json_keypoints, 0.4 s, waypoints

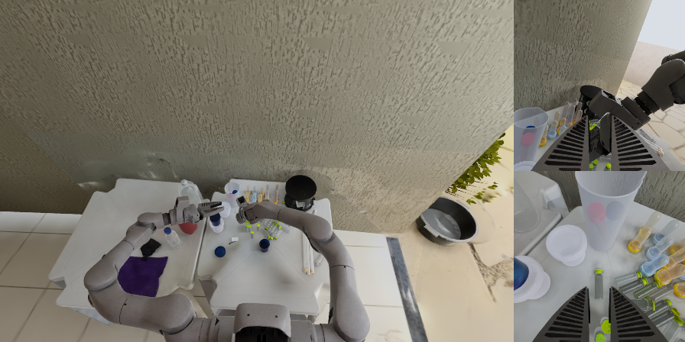R 627 138 86, 44 25 -86, 50 -86 0, 31. L 561 224 289, 43 -88 -22, -83 -47 29, 31. Camera -72 -3 1317, 64 4 -76, 4 -100 -2
{"right": {"points": [574.8, 107.1, 189.4, 614.5, 159.6, 85.9, 640.1, 115.7, 85.9]}, "left": {"points": [509.6, 329.9, 314.4, 539.3, 212.2, 296.0, 582.1, 236.6, 281.1]}}

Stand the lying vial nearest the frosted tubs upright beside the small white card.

{"right": {"points": [574.8, 107.4, 184.8, 613.7, 160.4, 81.0, 640.5, 114.7, 81.2]}, "left": {"points": [509.4, 329.6, 314.2, 538.7, 211.7, 296.1, 582.5, 236.7, 280.8]}}
